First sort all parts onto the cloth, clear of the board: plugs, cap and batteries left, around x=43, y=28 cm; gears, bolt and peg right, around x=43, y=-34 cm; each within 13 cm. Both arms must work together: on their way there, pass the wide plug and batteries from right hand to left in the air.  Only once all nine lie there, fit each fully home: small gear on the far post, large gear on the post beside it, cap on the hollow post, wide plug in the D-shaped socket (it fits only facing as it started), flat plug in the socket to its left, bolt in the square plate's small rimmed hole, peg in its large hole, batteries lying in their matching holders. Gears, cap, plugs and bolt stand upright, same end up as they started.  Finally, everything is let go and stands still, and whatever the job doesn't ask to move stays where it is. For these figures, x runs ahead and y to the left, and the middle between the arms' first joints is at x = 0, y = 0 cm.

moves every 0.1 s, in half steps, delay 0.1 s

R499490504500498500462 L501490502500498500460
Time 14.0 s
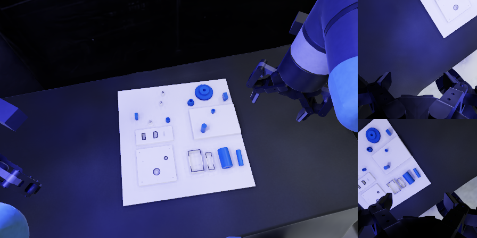C564 R551613312499600499589500455085 L429614277499600497588499453085

R496480507500498500462 L505478506500498500460
R485484531500490500463 L518478530500492500460
R474496553500484500478 L531488551500486500460
R456522591500470500494 L551514588500476500473
R446540613500464500500 L564532609500470500485
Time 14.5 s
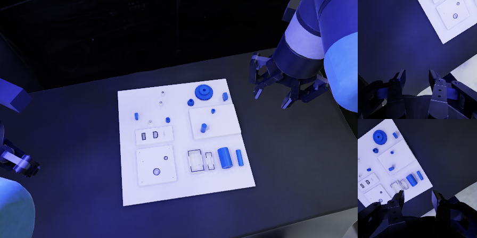C564 R547611321499600500593500464047 L434611285499600497592499461026

R436572633500458500500 L577564627500466500500
R435590637500458500500 L580582630502464501500
R434616639500456500500 L582610633502464501500
R434628639500456500500 L580624632502462501500
R440638624500460500500 L578636631500464500500
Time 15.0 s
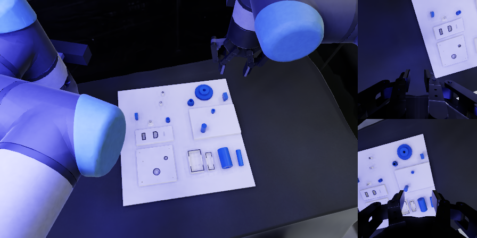C564 R532631352499600500600501496047 L451630315500600499599500488025

R447636609498466499500 L580636632500464500500
R464636571498478499500 L573634622500468500500
R476634545498486499500 L568636610500468500500
R492622514500494500500 L546624576500478500500
R497610503 L533614551500484500500
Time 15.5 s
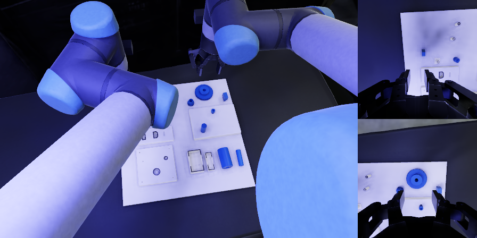C564 R525658368500600500599500513047 L466657340500600500599500511025

R502586494 L513584519
R500568494 L507568506
R499538496 L499540496
R502522494 L499526496
R502510494 L500512494
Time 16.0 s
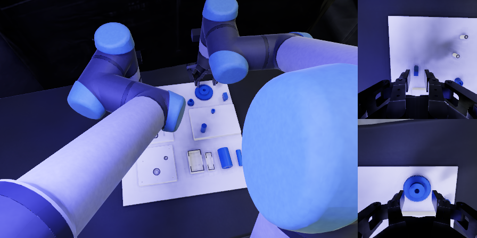C564 R524673368500600501599500514047 L469673345500600500599500516025

R502508494 L500508494
R499508496 L500506494
R500506494 L500506494
R501506496 L500506494
L499504496
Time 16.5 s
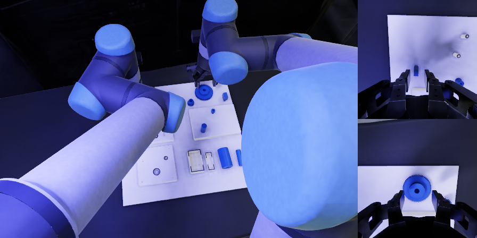C564 R524674368500600500599500514047 L469673344500600500599500516025

hold
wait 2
R498506499 L500508494500504500500
R494512498 L499516489
R496528499 L498530491
R498538499 L501538498
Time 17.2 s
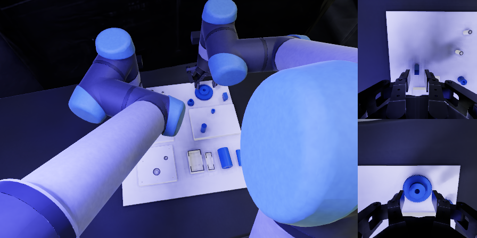C564 R524675368500600500599500514047 L468676343500600500599500514025

R500534500 L502534501
R498522499 L500522500
R500510500 L500508500
R501506498
hold
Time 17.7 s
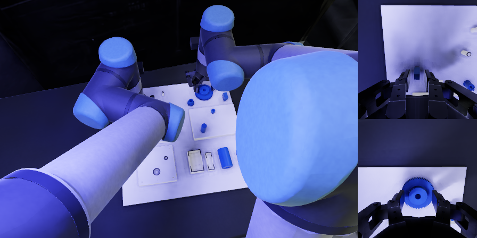C564 R524680368500600500599500514047 L469681343500600500599500514025

hold
R500500500500500500460 L499498502500502500475
R500498500500500500460 L499498502500502500475
R500498500500500500460 L499498502500502500478
R500498500500500500469 L499500502500500500491
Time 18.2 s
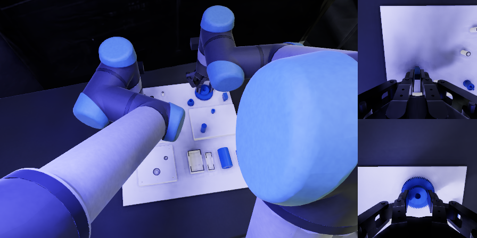C564 R524680368500600500599500514031 L469681343500600500599500513009

R500488500500500500469 L498488499500500500491
R500476500500500500469 L498476499500500500491
R513452500 L481466488
R527434500 L462464480
R566440495 L425474457
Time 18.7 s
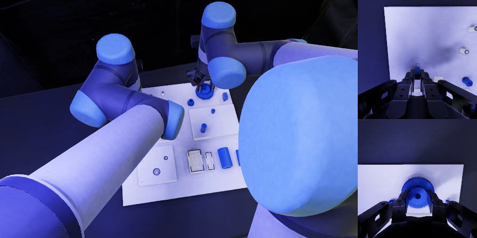C564 R525676367500600499599500514031 L467677341500600499599500513009

R595458490 L402486442
R630482484 L378496426
R645492482 L372494425
R643518482 L367494421
R630534484 L367494419
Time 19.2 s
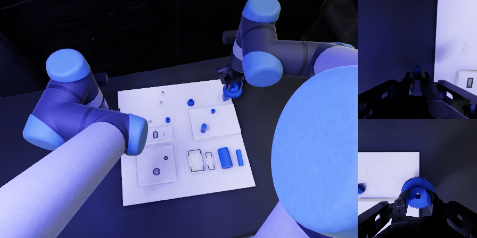C564 R553671363500600499599501514031 L440675326500600499599500514009

R591544487 L366496419
R563540491 L367496421
R526526495 L369496422
R511514499 L371498422
L391510432
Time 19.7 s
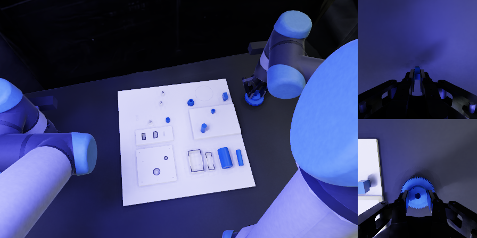C564 R566678361500600500599500514031 L411675308500600499599500514009

L410522446
L447522468
L468514480
L492506493
L497502497
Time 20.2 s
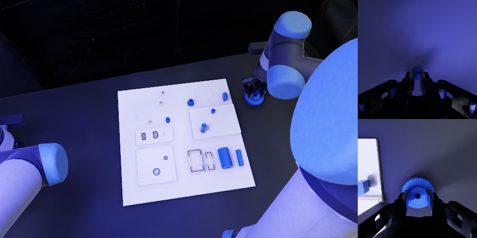C564 R566679361500600500599500514031 L398679300500600500599500514009

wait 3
R500506500 L501506498
R502512501 L501512498
R502516501 L501518498
R502516501502500501490 L501516498
R500510500 L501510498
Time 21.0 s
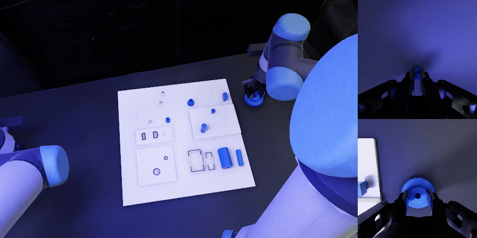C564 R566681362500600500599500514031 L398681300500600500599500514009

R501504498 L501504498
R501500498500500500514 L501502498500500500514
R501498498500500500512 L501500498500500500512
R502498501500500500512 L500500500500500500512
R502498501500502500507
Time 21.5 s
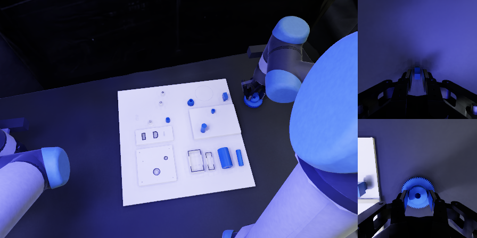C564 R566682361499600500599501514039 L398682300500600500599500514020

R502486501 L500488500
R499474502 L499476502
R488452507492498498484 L503444503498496499500
R476438512484498497484 L507422504498494499500
R438444526464496494485 L533392514495478494500
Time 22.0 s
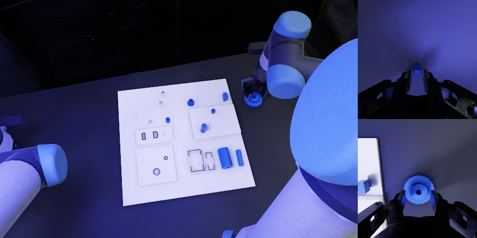C564 R564676362500600495599501514028 L399674300501600498599500515021

R413462535452498492500 L556382521495464490500
R389482542441496489500 L600386536491436481507
R392492541441496489500 L624400541488422478507
R416504531452496492500 L646432549483408472505
R441512522468498495500 L650452550481408472500
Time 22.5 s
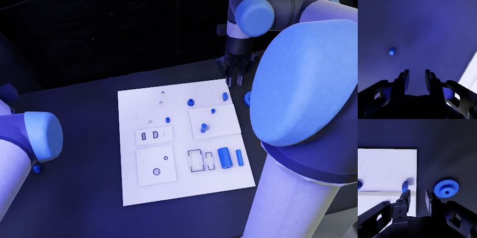C564 R543671369507589455599500516027 L420652307516598494580491559028

R474512509486498498500 L652478549481404472500
R488506505 L652488549481406472500
L650496550481404472500
L652498551481406472500
L637498545483414474500
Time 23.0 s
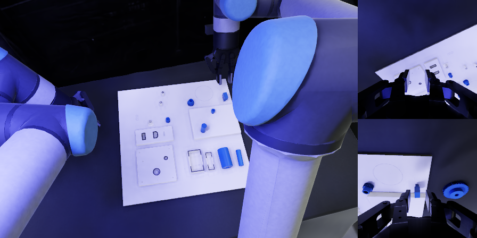C564 R540672370508586450599500517027 L454649318541591502515491598027

L624500539484422477500
L586500527488446484500
L559502518493464489500
L525502507497486495500
L512502501499494498500
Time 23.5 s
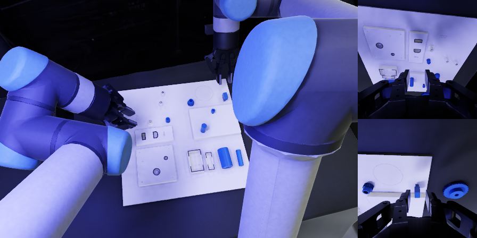C564 R540672370508586450598500517027 L473649324548586513474500597027

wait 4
R499508496500496500500
R497514491500492500500
R499528483500494500500
R502536480
R505540476
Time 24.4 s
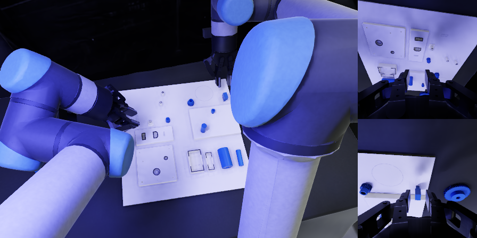C564 R540676368510586451598500520027 L473649324549586513474500597027

R505538476
R505526483
R503516488
R503506497
R503504497
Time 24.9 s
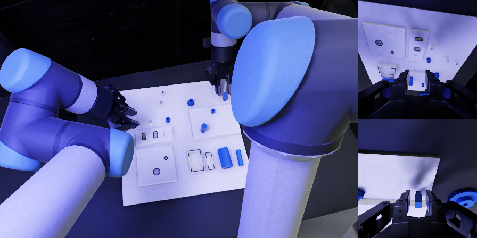C564 R540681366510586451598500520027 L473649324549586513474500597027

R502502499
hold
R502502499500500500473
R502500499500500500473
R501500498500500500474
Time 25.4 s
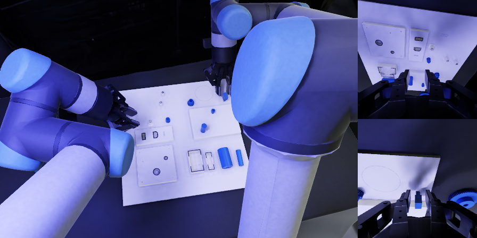C564 R540681365510586451598500520011 L473649324549586513474500597027

R501498498500500500488
R498488499500502500489
R498476499500502500489
R481444488502516501490
R463418477502528501490
R426400453502558499490
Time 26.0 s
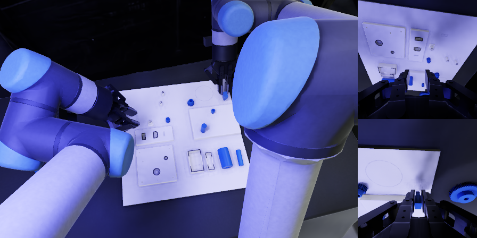C564 R538674363506586450599500512011 L473649324549586513474500597027

R404400436502574501490
R380422421502594499490
R372442416502598501490
R365472412500602500490
R367482413502600501490
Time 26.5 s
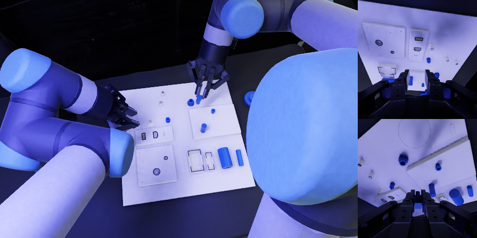C564 R513660346473586457584500446011 L473649324549586513474500597027

R371492416502598501490
R376492420502596501490
R399494433500578500490
R420494445500562500490
R456494472502532501490
